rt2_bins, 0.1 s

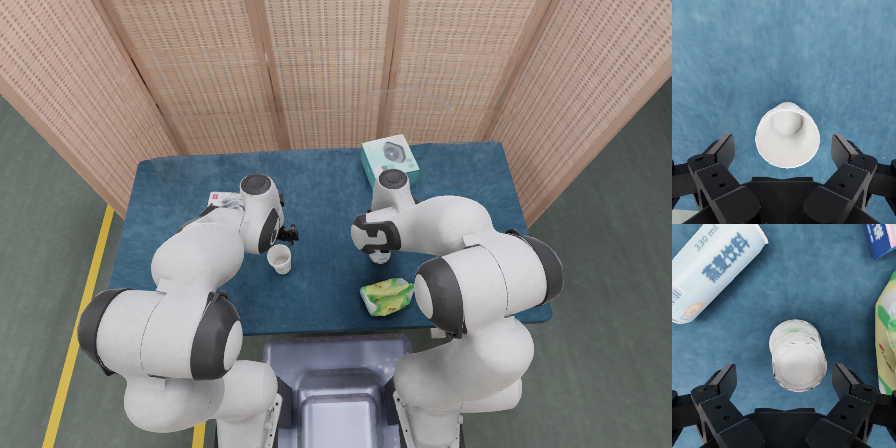R 452 -156 100, 1 -1 -100, -100 1 -1, 85. L 417 172 143, 0 2 -100, 8 -100 -2, 85. Camera -87 -11 1218, 47 0 -88, -3 -100 -2

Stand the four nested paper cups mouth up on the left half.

0 128 128 131 128 128 128 0 128 128 130 128 128 128 1
